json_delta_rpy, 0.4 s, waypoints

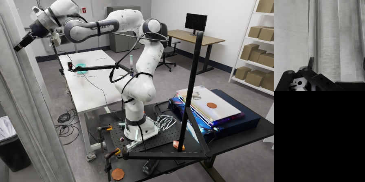R 168 530 606, 0 84 -55, -100 0 0, 87. Camera -766 255 836, 81 -28 -51, -33 -94 0

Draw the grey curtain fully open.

{"arm": {"position": {"x": 10.0, "y": 0.1, "z": 0.6}, "rotation": {"roll": 0.4, "pitch": -0.1, "yaw": 0.4}, "grip": 1.00}}
